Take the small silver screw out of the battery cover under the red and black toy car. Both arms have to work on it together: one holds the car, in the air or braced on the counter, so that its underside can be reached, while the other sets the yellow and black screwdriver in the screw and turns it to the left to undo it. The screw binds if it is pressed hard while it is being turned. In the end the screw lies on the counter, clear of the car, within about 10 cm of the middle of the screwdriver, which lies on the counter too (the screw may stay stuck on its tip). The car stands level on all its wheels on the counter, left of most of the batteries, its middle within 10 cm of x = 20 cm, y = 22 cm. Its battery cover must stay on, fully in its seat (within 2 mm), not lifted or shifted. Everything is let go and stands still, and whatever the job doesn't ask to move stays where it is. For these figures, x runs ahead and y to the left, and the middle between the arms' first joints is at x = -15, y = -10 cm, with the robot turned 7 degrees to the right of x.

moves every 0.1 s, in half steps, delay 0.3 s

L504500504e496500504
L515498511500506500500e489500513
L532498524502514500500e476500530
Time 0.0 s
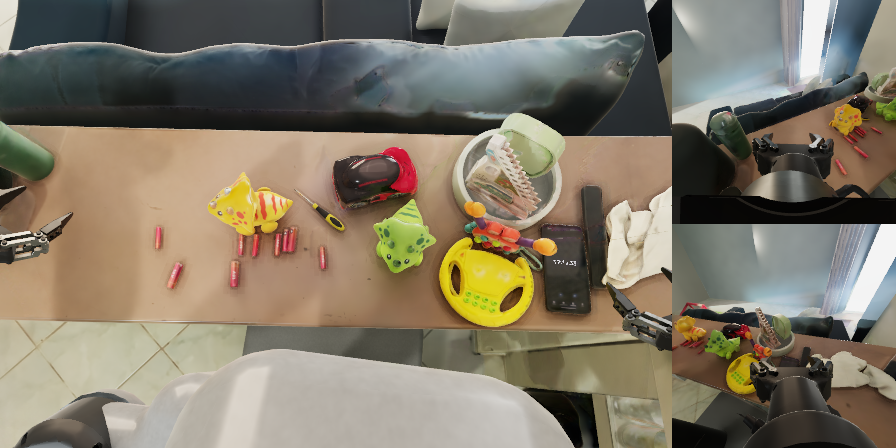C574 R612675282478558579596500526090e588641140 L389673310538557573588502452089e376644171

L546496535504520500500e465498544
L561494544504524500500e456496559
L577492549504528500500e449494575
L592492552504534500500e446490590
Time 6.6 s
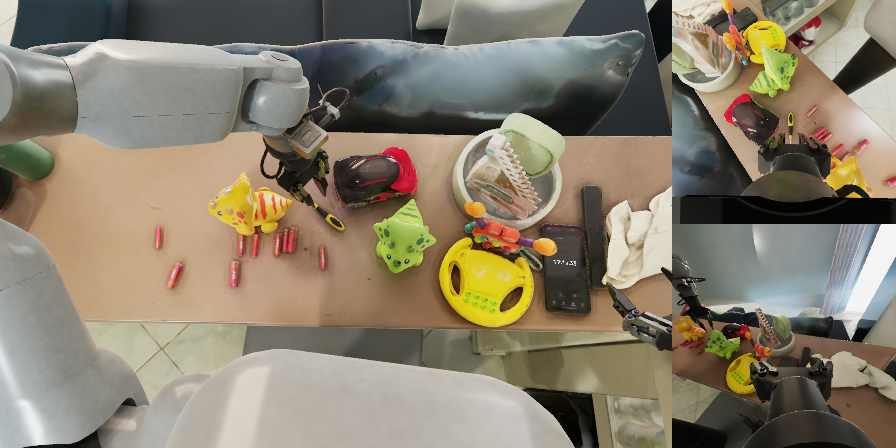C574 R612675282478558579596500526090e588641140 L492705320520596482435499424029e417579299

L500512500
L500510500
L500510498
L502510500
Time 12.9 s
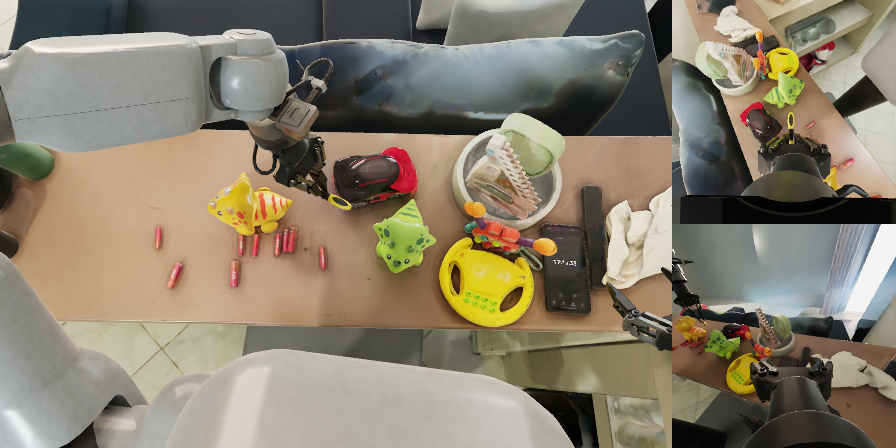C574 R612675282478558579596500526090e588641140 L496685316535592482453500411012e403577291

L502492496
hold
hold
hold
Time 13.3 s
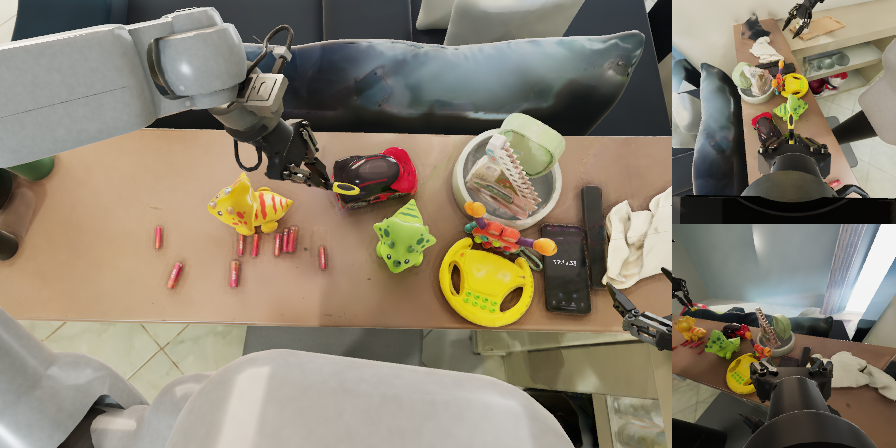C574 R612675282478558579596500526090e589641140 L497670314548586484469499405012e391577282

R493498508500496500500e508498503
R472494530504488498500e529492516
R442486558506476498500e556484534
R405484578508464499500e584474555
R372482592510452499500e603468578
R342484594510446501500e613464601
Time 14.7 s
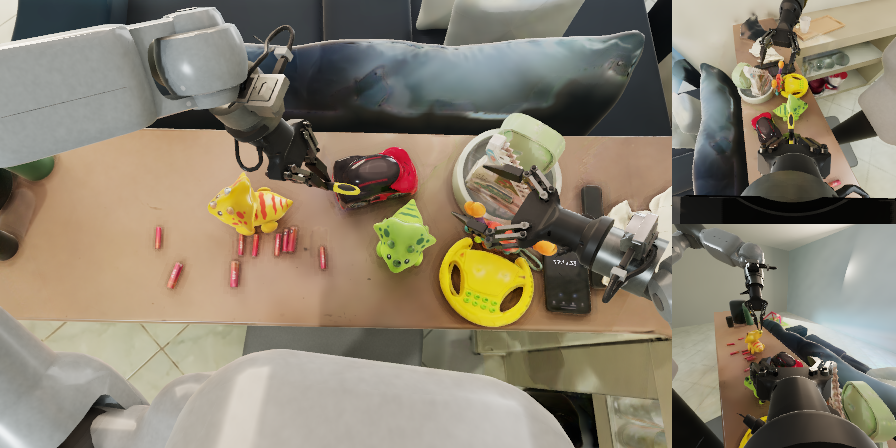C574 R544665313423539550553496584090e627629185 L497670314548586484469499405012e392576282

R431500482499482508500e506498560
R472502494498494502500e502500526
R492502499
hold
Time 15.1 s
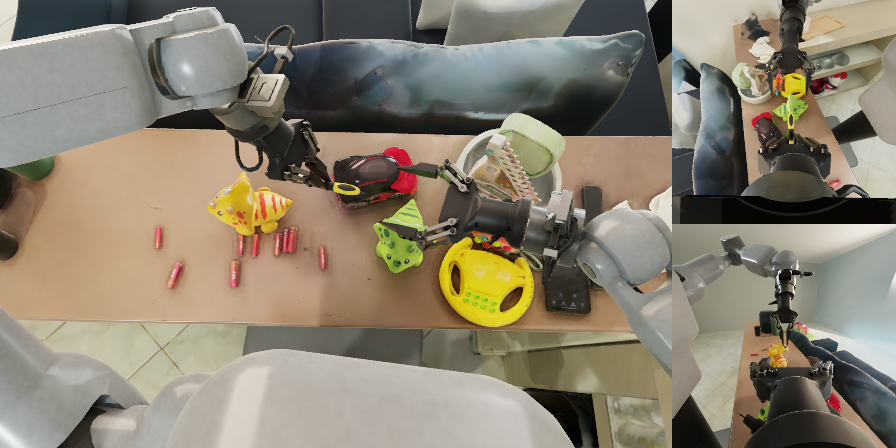C574 R517663309410531531532499595090e633626206 L497670314548586484469499405012e392576282

hold
hold
R500500500500500500460
R500500500500500500460
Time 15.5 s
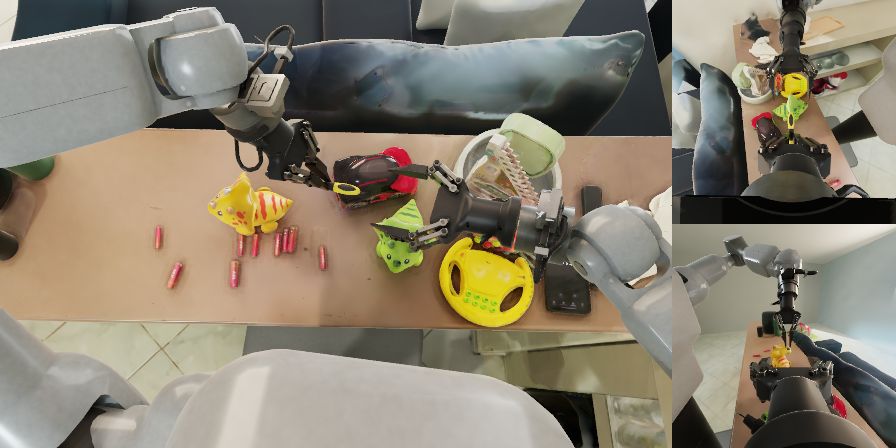C574 R515664309410531530531499595090e633626209 L497670314548586484469499405012e392576282

R500500500500500500460
R500500500500500500480
R500500500500500500492
hold
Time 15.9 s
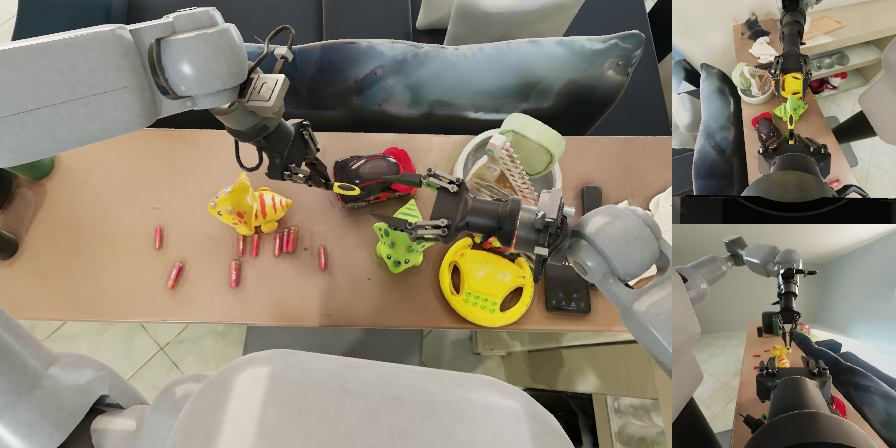C574 R515664309410531530531499595049e633626209 L497670314548586484469499405012e392576282

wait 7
R488502505
R478506507
R472508504
R474510504
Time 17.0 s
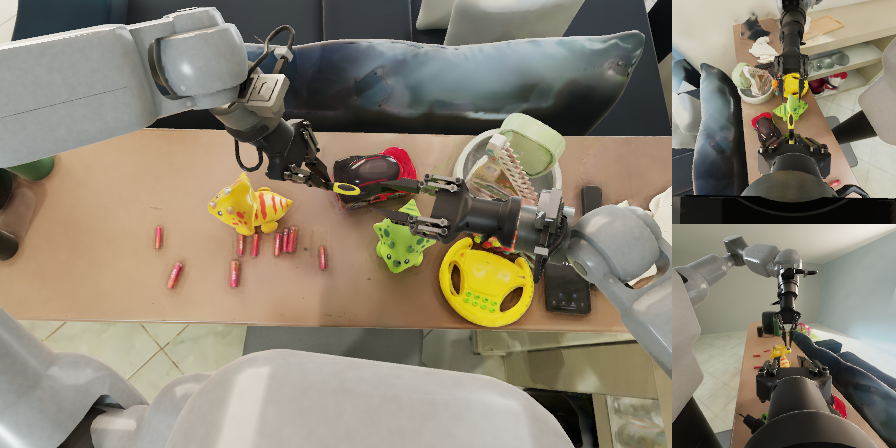C574 R515664309410531530531499595041e633626209 L497670314548586484469499405012e392576282

R478510503
R480508501
R484506501
R484506501
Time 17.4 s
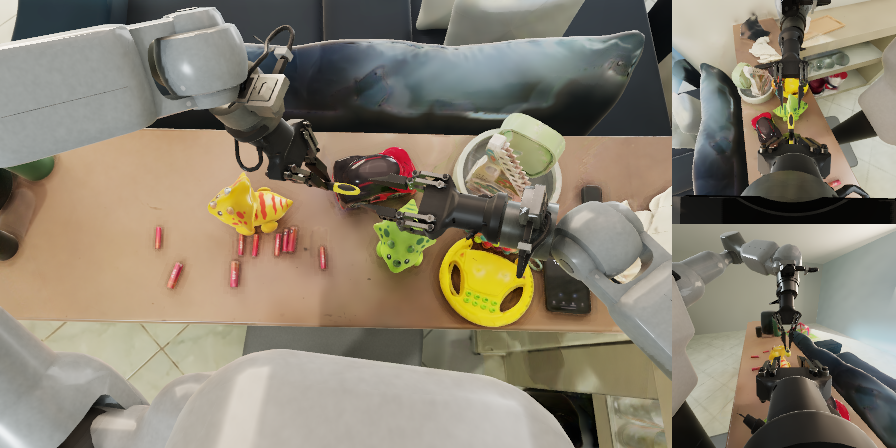C574 R510665311410531530531499595041e633626214 L497670314548586484469499405012e392576282

R484506503
R486504501
R488504501
R488506501
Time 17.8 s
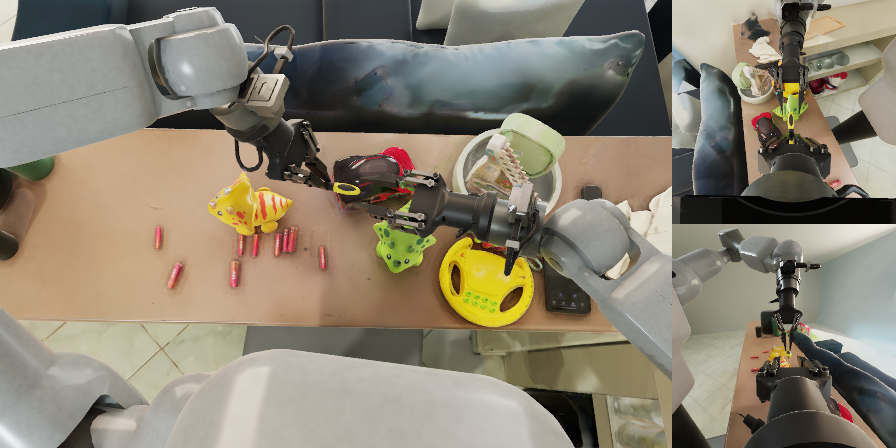C574 R507666312410531530531499595041e633626218 L497670314548586484469499405012e392576282

R488506501
R488504501
R490504501
R490504501
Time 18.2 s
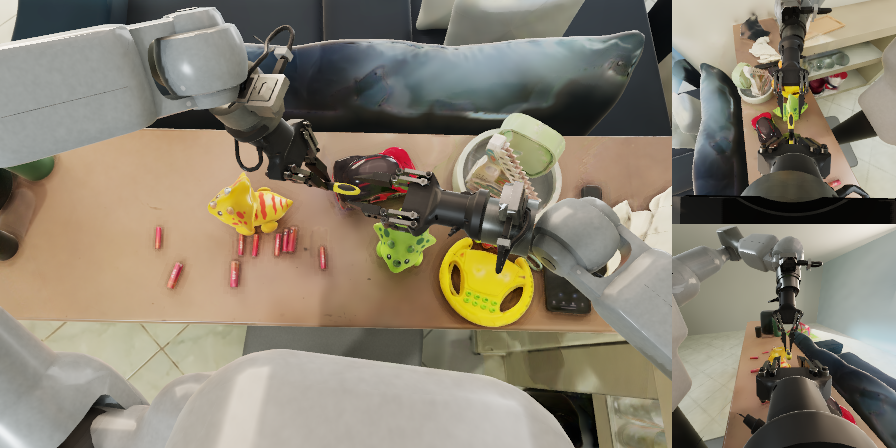C574 R505667312410531530531499595041e633626220 L497670314548586484469499405012e392576282

R490504501
R490504501
R490504501
R490504501
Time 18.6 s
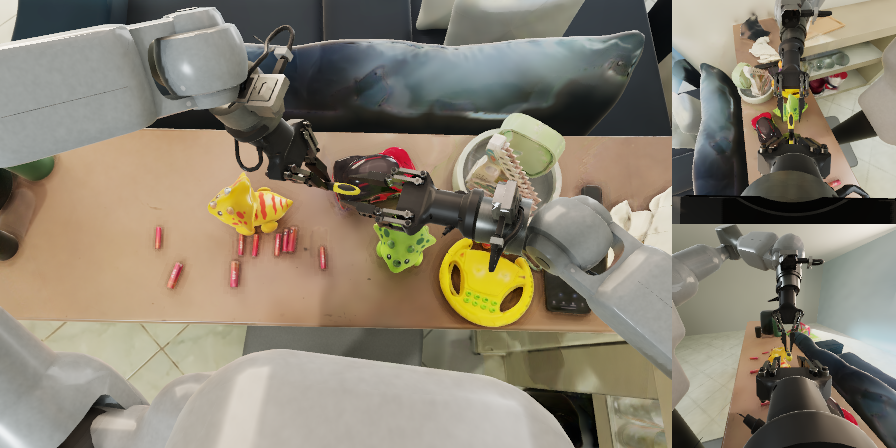C574 R503667313410531530531499595041e633627222 L497670314548586484469499405012e392576282

R488504501
R492504501
R496504498500498500460
R498502500500500500460
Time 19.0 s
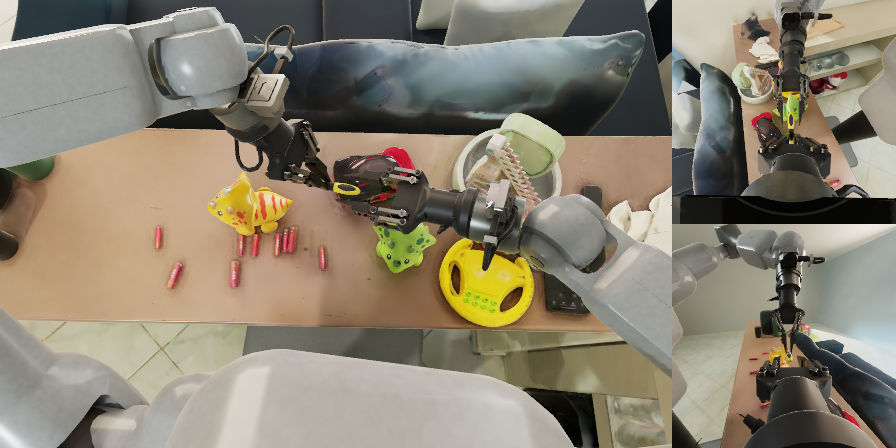C574 R502668313410531530531499595041e632627224 L497670314548586484469499405012e392576282

R500502500500500500470
R500502500500500500486
R500502500500500500486
R500502500500500500486
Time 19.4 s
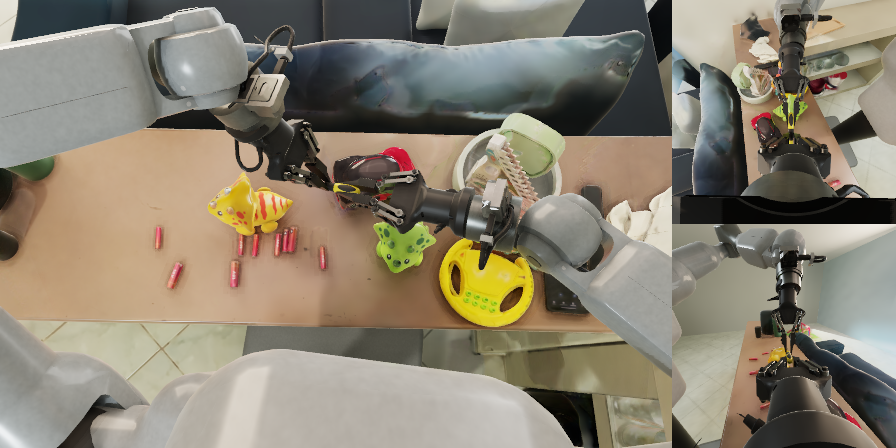C574 R501668313410531530531499595015e632627225 L497670314548586484469499405012e392576282

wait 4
L500500502500500500534
L500500502500500500534
L500500500500500500528
L500500498500500500509
hold
hold
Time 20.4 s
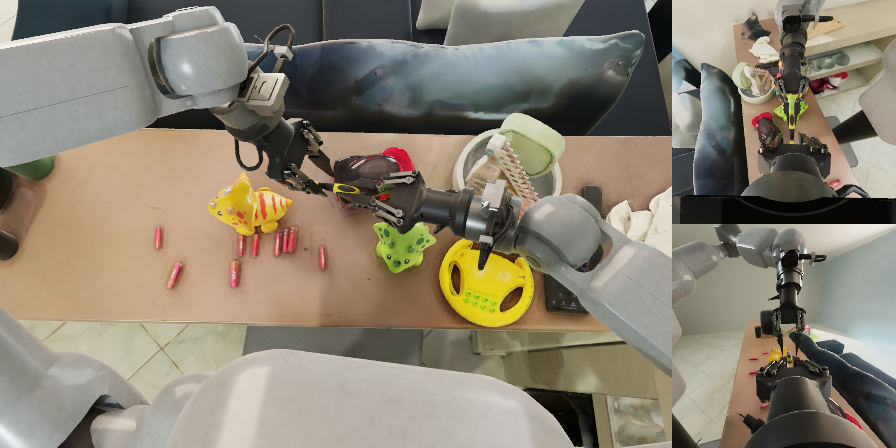C574 R501668313410531530531499595015e632627225 L497670314548587484469500405043e392576283

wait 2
L488478503500500500540
L476456508500500500540
L483466513502498498534
L493488508500498498515
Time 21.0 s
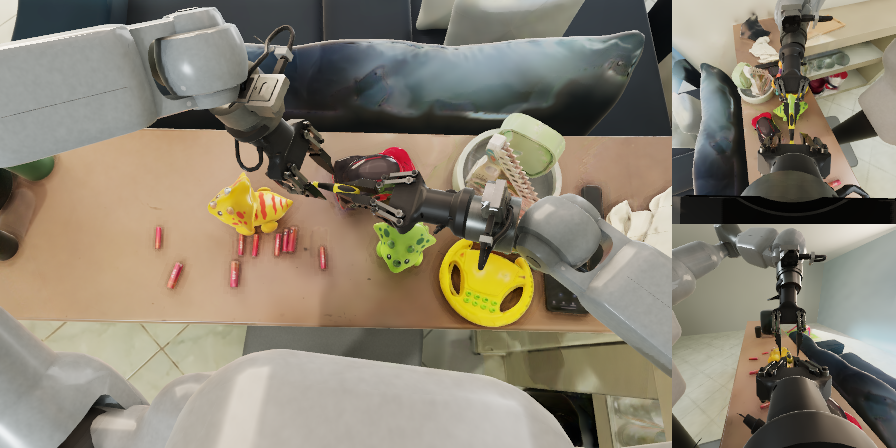C574 R501668313410531530531499595015e632627225 L497670314547587484469499405049e391576282

L498502502500500500505
hold
hold
hold
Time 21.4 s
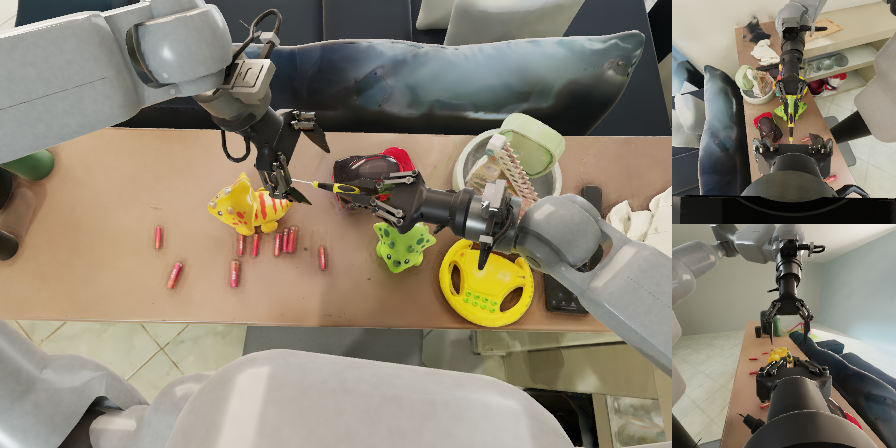C574 R501668313410531530531499595015e632627225 L494665315548586484469500405088e389575279

R507498492500498502490e501500486
R528498466498496504490e505498452
R552498435500496506490e504496404
R568498405501494508490e497494364
R575498385501492508490e486490343
R570500379500494506490e472488337
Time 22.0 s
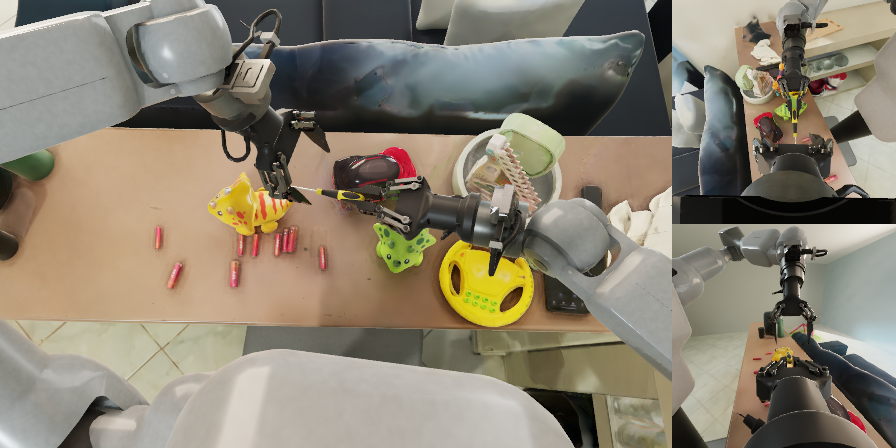C574 R504667308408529527528500596015e632627218 L494665315548586484469500405089e389575279

R557498386502496506490e460490348
R542496407502496504490e458490378
R526498442e469494422
R511498477e484496465
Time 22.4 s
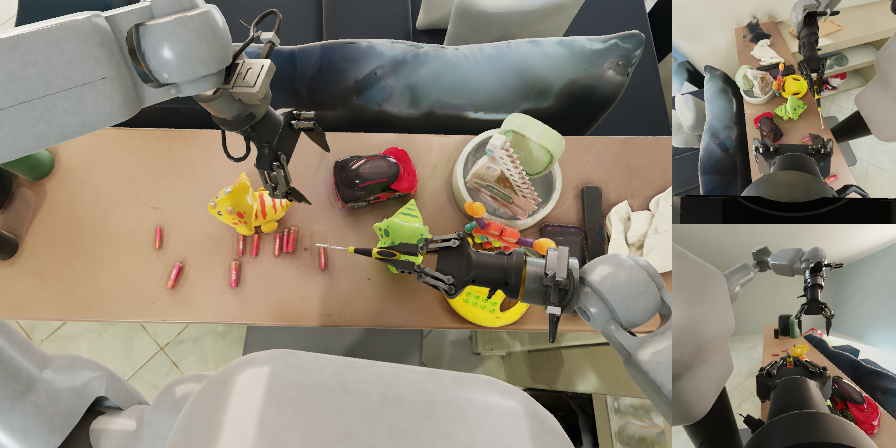C574 R516667285405524520520500598015e630625192 L494665315548586484469500405089e389575279

R501500492
hold
hold
hold
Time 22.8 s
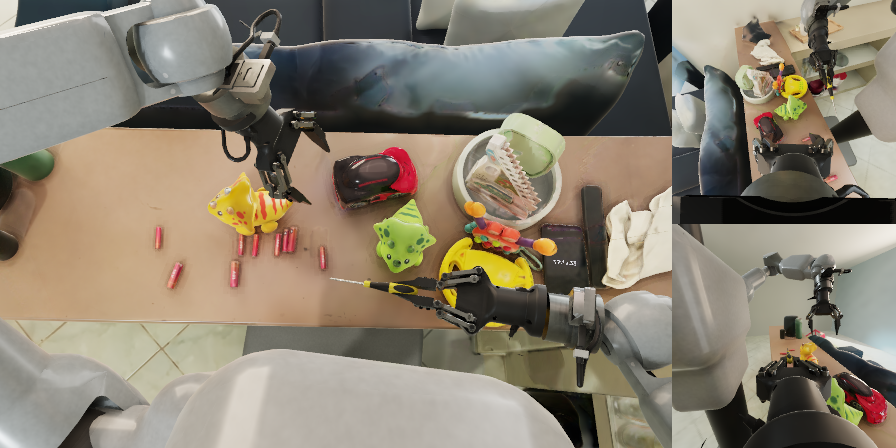C574 R520666275404523519519500598015e625624177 L494665315548586484469500405089e389575280

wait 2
L502500500e502500502
L514504505500496498500e508498505
L529506510502492498500e517494509
L539512514506488498500e523492515
L549516517508486497500e529492518
L555522517506484498500e538490524
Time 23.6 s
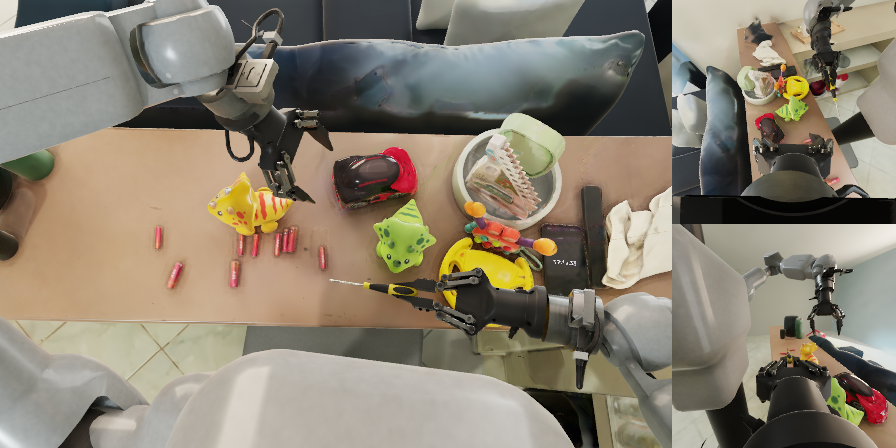C574 R520666274404523519519500598015e625624177 L497666316549586486472501404089e391575281

L557528520508482499500e546490525
L554532523510480501500e550490527
L549536519510478503500e552492527
L543542519510478507500e556494528
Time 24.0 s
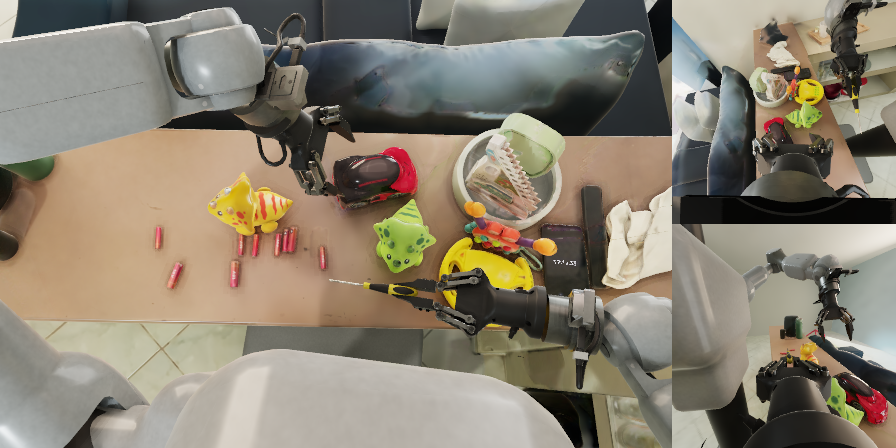C574 R520666274404523519519500598015e625624177 L507669321552585497483507402089e397573284

L533546516513478509500e560496528
L525546514513478511500e560496526
L513548509513480515500e560500524
L506546506513484517500e558502522
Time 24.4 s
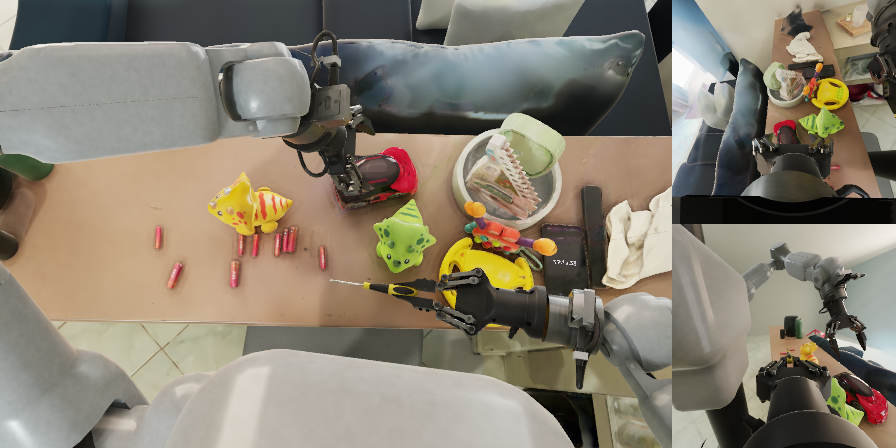C574 R520666274404523519519500598015e625624177 L517676327549586513500515401089e408572289

L498542502513486517500e555502519
L494538500513488515500e551502515
L490532497511490515500e545504513
L488528495509492515500e539506512
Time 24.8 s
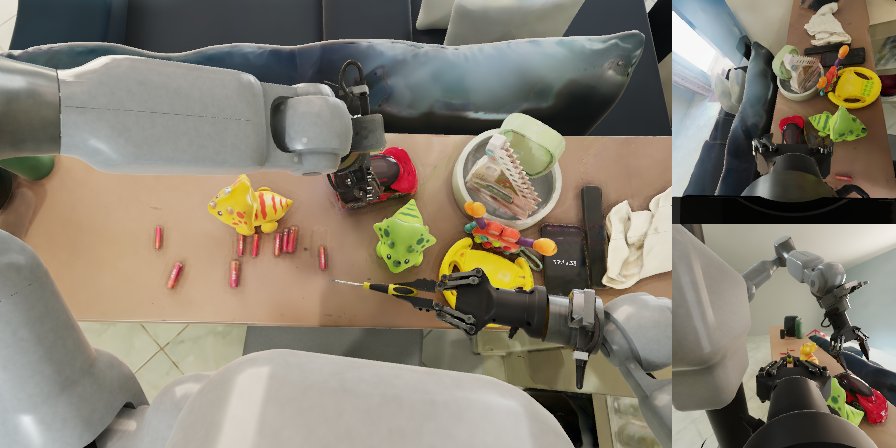C574 R520666274404523519519500598015e625624177 L519686331537588529512526404089e420571294

L490520495509494513500e533504510
L492514495507498510500e524504506
L496508494502500506500e512502503
L496504496e504500502
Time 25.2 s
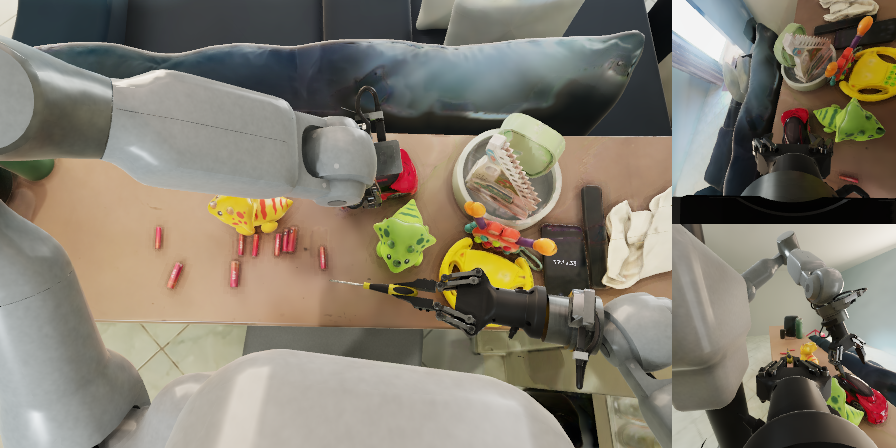C574 R520666274404523519519500598015e625624177 L516692332523589540516537408089e429572297

hold
hold
hold
hold
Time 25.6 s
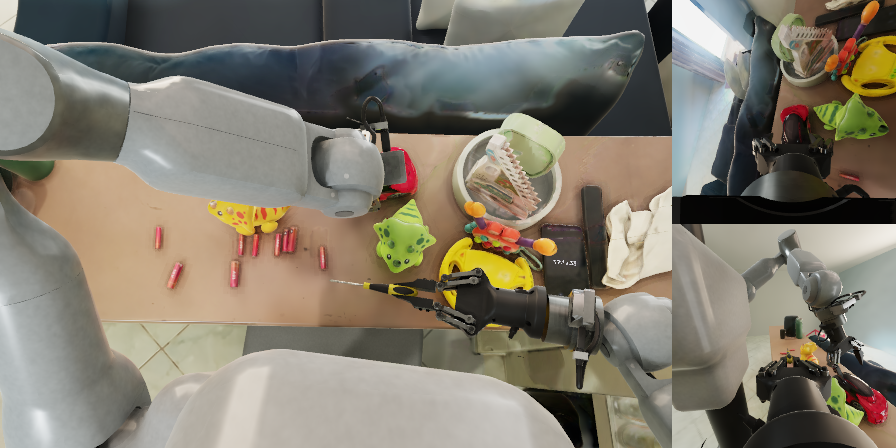C574 R520666274404523519519500598015e625624177 L516693331521589541516538409089e432572297

L500504498
L500508498
L502510498500498500500e533476484
L502510500e541470479
L498506506
L498508506
L502510502500498500500
L502510500e518496497
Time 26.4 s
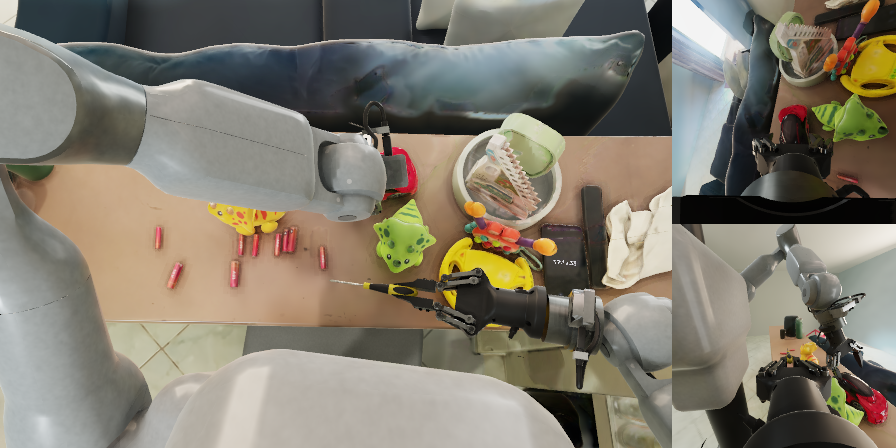C574 R520666274404523519519500598015e625624177 L516695331521589541516538409089e436569295

L502510500e518494497
L500508504502498500500
L500508504
L500510500
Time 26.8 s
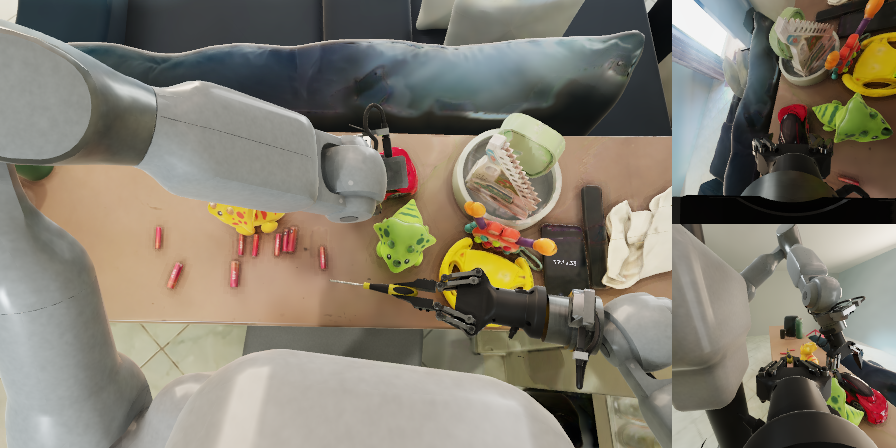C574 R520666274404523519519500598015e625624177 L516697331520589541517538409089e438569295

L502510500500498500500
L502510500
L502510502
L500508502500498500500
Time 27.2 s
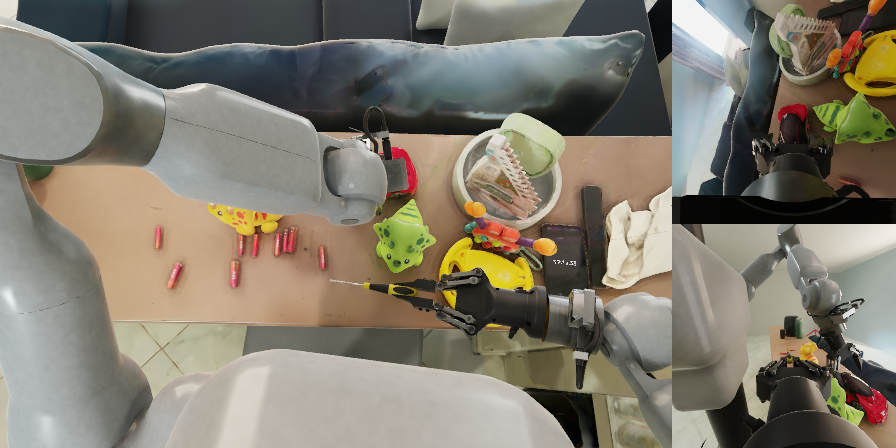C574 R520666274404523519519500598015e625624177 L516699331520589542518539410089e440569296

L502508502
L504510502500498500500
L502510502e497516512
L502510502e495516512
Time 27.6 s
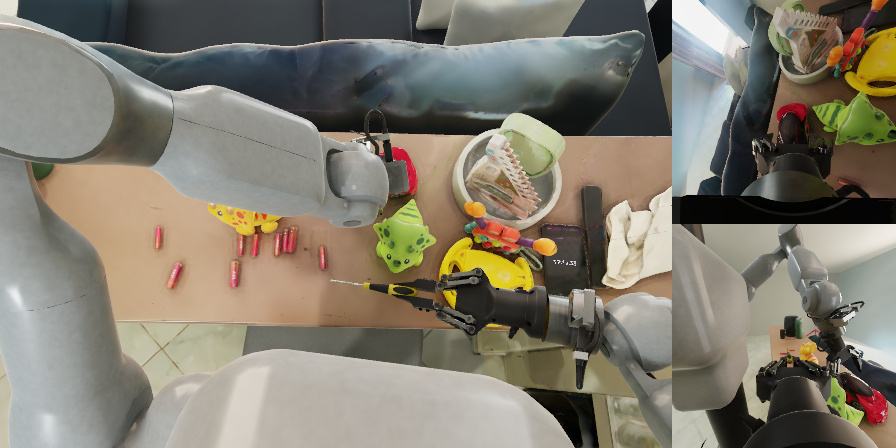C574 R520666274404523519519500598015e625624177 L517700331519589542519539410089e441571297

L502510500498498498500
L502508502
L502508502500496498500
L502508502
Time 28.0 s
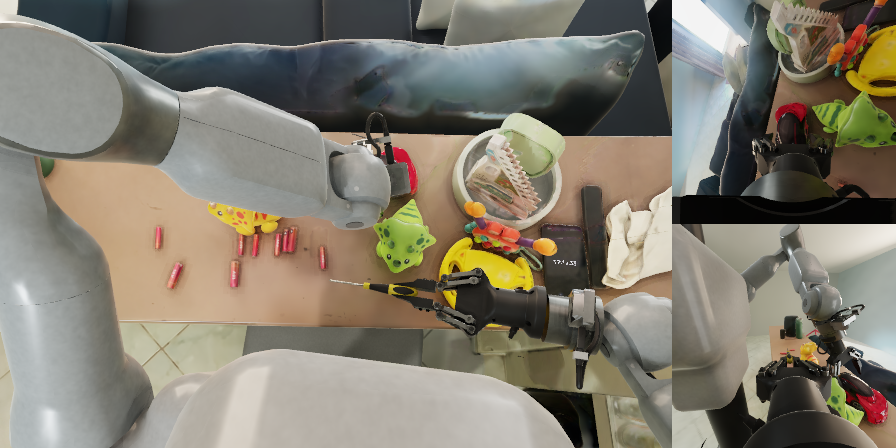C574 R520666274404523519519500598015e625624177 L517703331519589542519539410089e442573298

L502510500
L502510502
L502510504
L502510504e497518512
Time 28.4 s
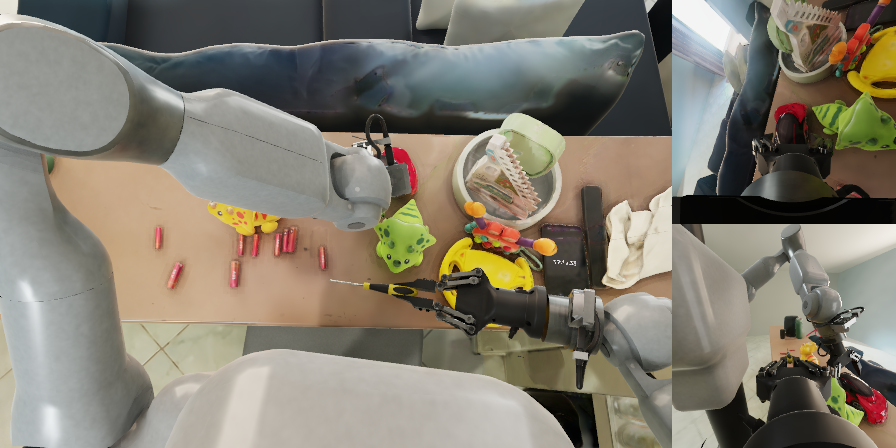C574 R520666274404523519519500598015e625624177 L517704331519589542521538410089e442574299

L502508504500498500500e497518512
L502508502
L504506504
L504508504
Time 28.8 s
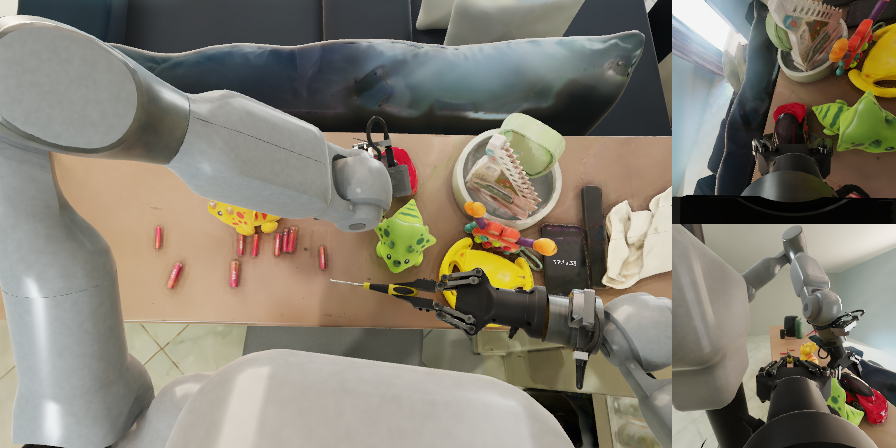C574 R520666274404523519519500598015e625624177 L518706331518589542521539410089e442576300

L504508506
L504508506
L504510504
L504510504e499518510
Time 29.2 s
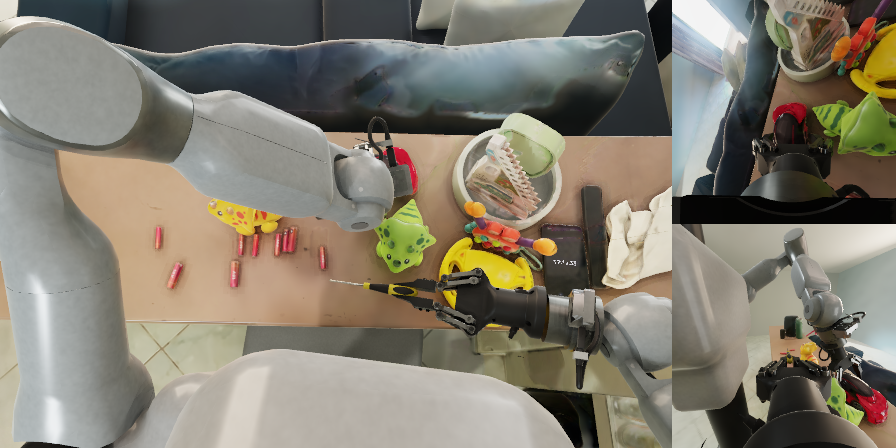C574 R520666274404523519519500598015e625624177 L518707332518589542522538410089e443578302

L504510502e499518510
L504510500
L504510500
L504512500
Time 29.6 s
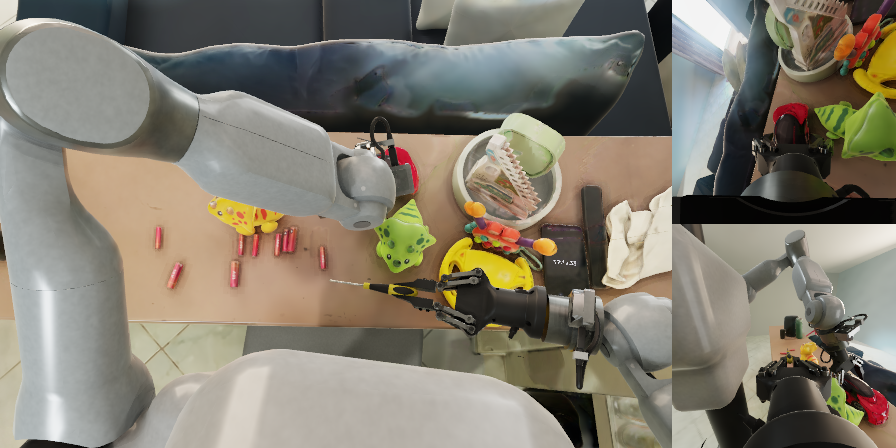C574 R520666274404523519519500598015e625624177 L519709333518588543522539411089e443580303

L502510498
L500506496
L500506494
L500506494
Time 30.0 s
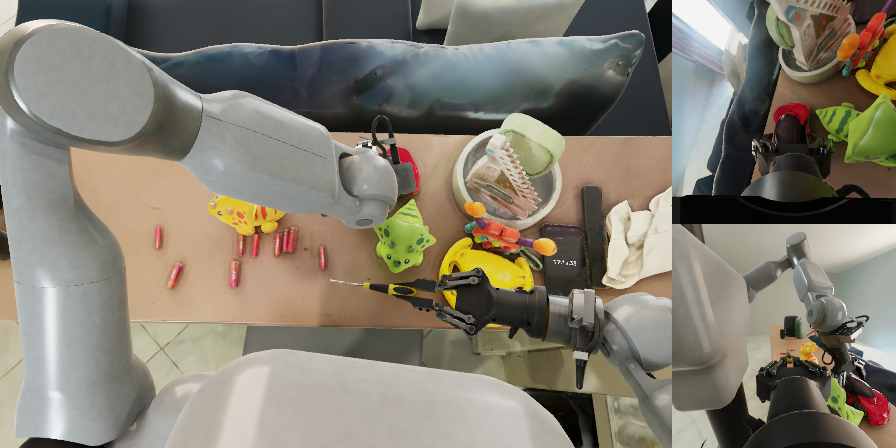C574 R520666274404523519519500598015e625624177 L520710334518588543522539411090e443581303

L500506494
L498506494
L498506494
L500504494
L500504494498500500460
L500504494498500500460
L498506494498500502460
L498506494498500502460
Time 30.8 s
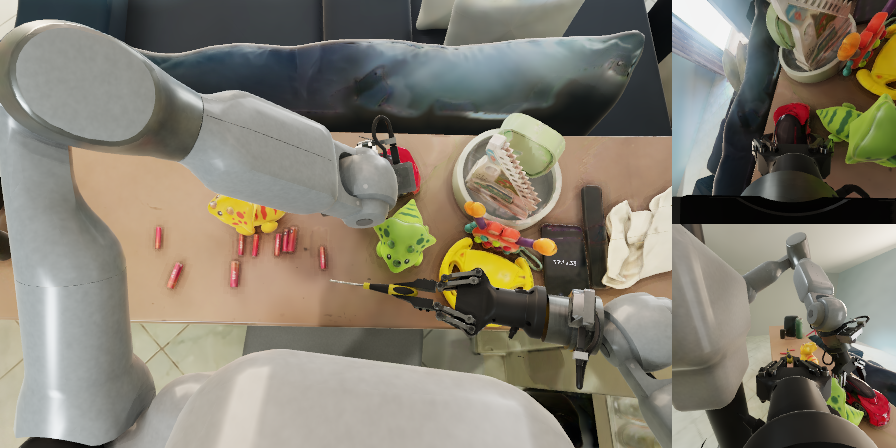C574 R520666274404523519519500598015e625624177 L520710335518588543522539411089e444582304

L497504492498500500460
L497504492
L497506492
L497502492
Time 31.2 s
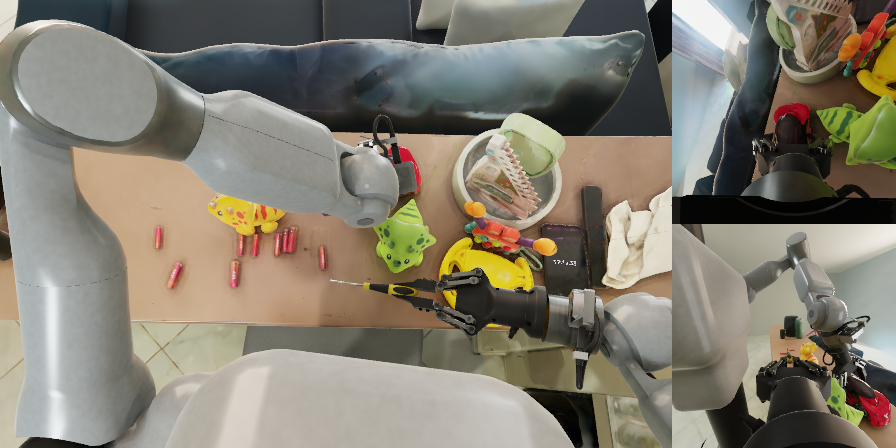C574 R520666274404523519519500598015e625624177 L520710335518588543522539411088e444581303

L497498492
L497490492
L498482494
L500472498
L499462508
L497456510
L497454508
L501468508
